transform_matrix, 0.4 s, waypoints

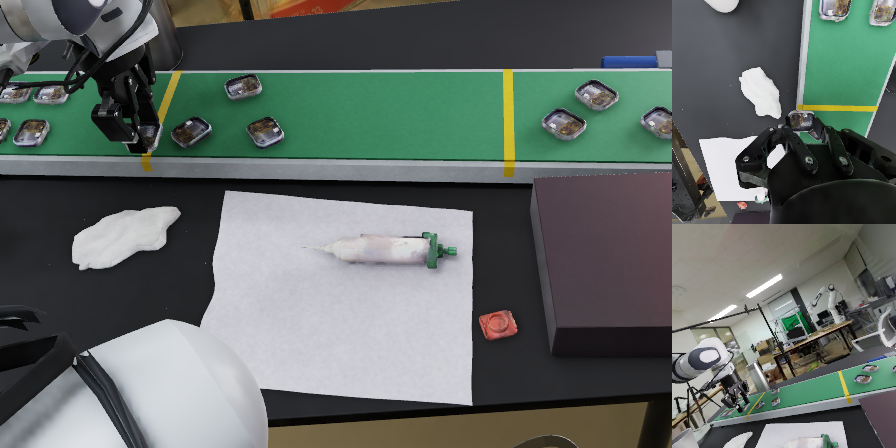R 559 167 100, 1 0 -100, 100 -2 1, 46. Camera -123 -204 748, 63 14 -76, 9 -99 -11
matrix: 0.021 1.000 0.015 0.559 1.000 -0.021 -0.001 0.167 -0.001 0.015 -1.000 0.100; gripper: 0.046

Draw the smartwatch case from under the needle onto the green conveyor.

matrix: 0.025 1.000 -0.002 0.621 1.000 -0.025 -0.002 0.223 -0.002 -0.002 -1.000 0.098; gripper: 0.006
